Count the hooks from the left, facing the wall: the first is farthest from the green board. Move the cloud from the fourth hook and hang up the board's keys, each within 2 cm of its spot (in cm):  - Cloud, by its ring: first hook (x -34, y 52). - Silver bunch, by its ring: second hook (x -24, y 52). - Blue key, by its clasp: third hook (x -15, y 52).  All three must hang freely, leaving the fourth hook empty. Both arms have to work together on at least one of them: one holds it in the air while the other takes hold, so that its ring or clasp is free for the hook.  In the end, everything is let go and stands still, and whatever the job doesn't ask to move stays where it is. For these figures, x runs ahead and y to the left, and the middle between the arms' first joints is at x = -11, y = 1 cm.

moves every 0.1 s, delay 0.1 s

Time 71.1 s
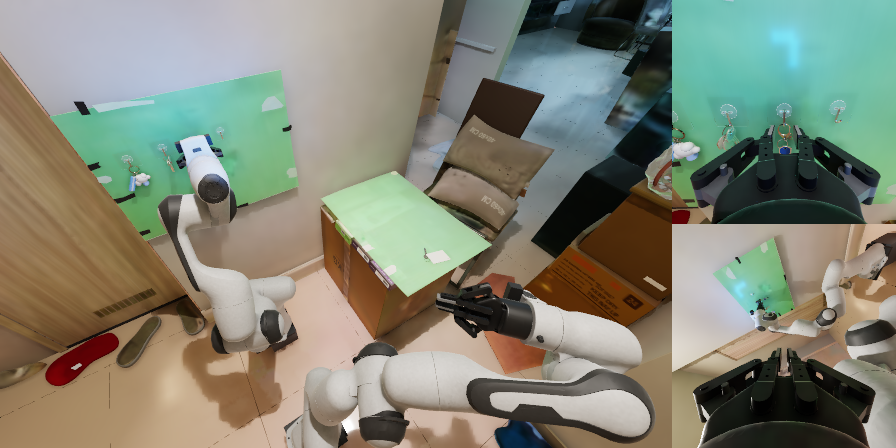C546 R558636323405506532490589455010e527687291 L386618448451521585587499550039e432708335

hold
hold
hold
hold
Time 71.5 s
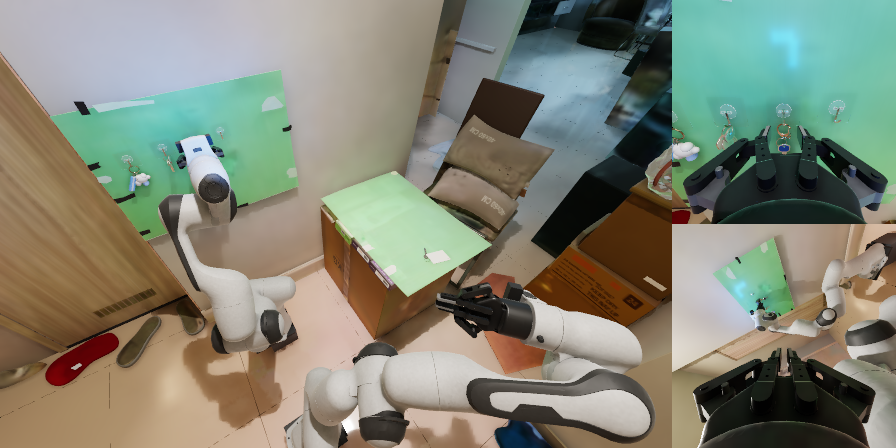C546 R558636323405506532490589455010e527687291 L386618448451521585587500550043e432708335

L499499499
L499498499
L499498498
hold
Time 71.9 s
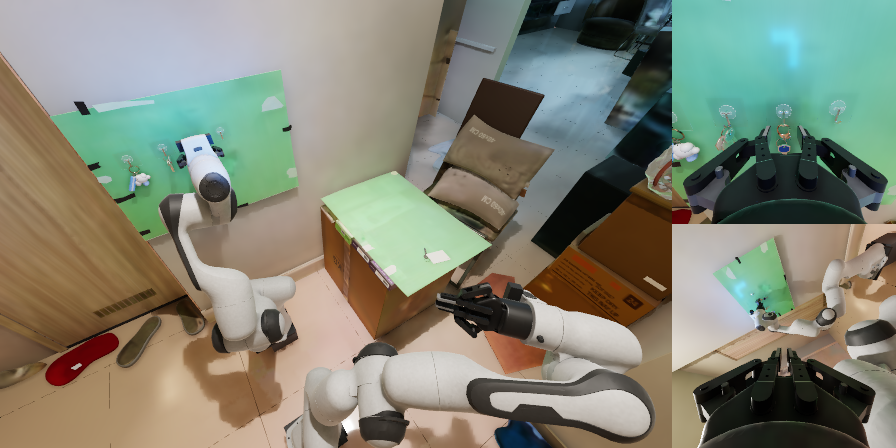C546 R558636323405506532490589455010e527687291 L386618448450521584586500551043e432708336

hold
hold
hold
hold
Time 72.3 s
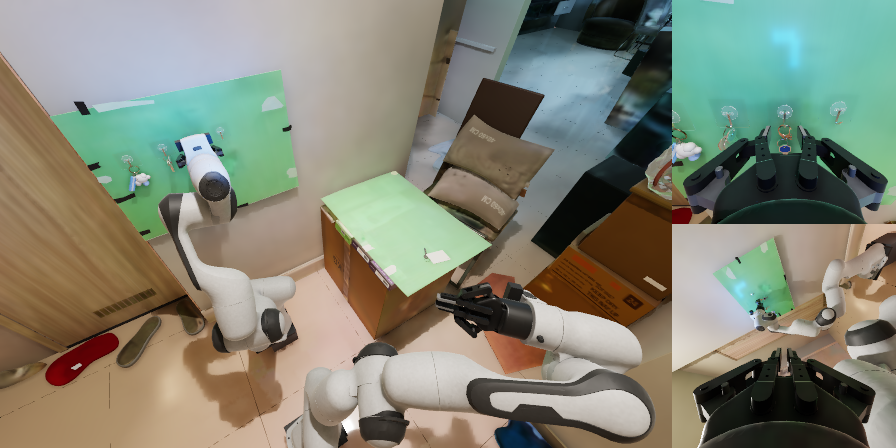C546 R558636323405506532490589455010e527687291 L385618448450522584586500551043e433708336

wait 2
L504501495
L507501490
L513502480
L517503471
L523507459
L528510451
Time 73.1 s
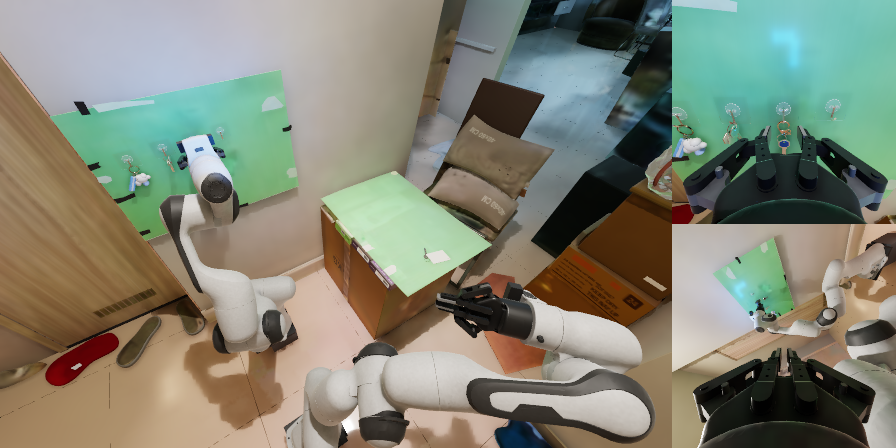C546 R558636323405506532490589455010e527687291 L389617442450522583586500552043e434710334

L529513449
L529514451
L524513462
L518512473
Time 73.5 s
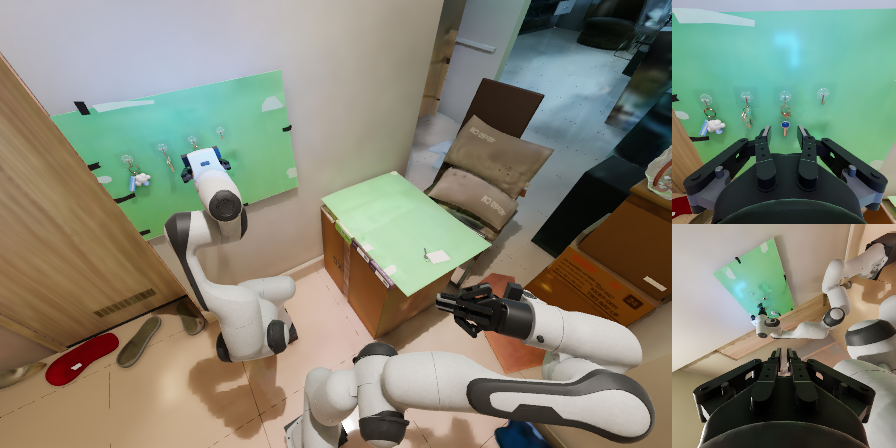C546 R558636323405506532490589455010e527687291 L397619428448521583585500553043e436716330

L511509486
L506508494500503500500
L504507499500503500500
L503507500500503500500
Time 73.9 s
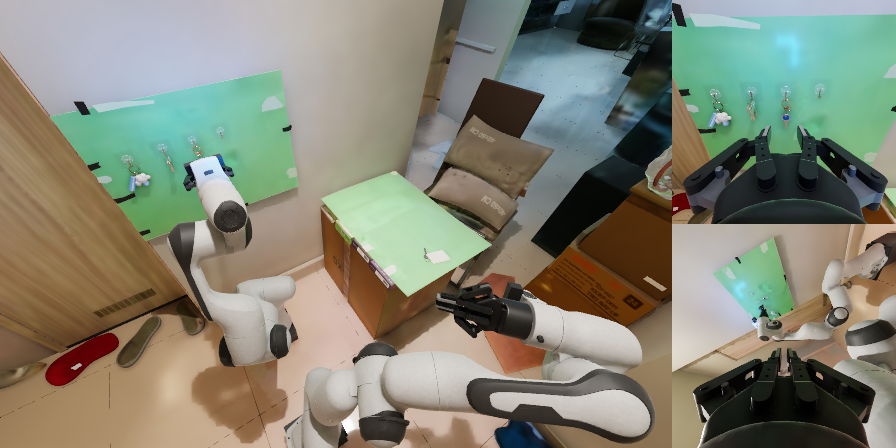C546 R558636323405506532490589455010e527687291 L399620424448521583585500553043e437719329

L503507500500503500500
L503507500500503500500
L503506500
L501505499
